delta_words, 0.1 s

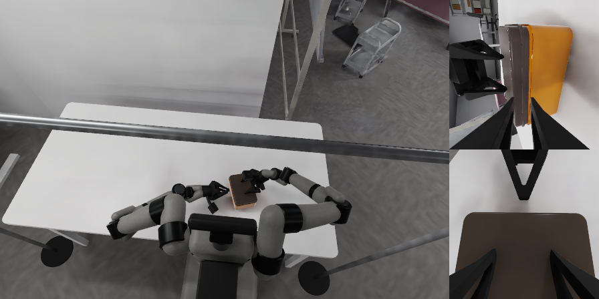R 120 1182 523, -69 70 -16, -21 1 98, 62. L 29 1189 503, 90 40 18, -39 92 -9, 19. Camera 1275, 1 85 53, 100 -2 0

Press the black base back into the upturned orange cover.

R right 8 down 15 near 6 tipnear 1 cw 1 tipright 2 open 1 L left 1 away 1 tipaway 0 close 1
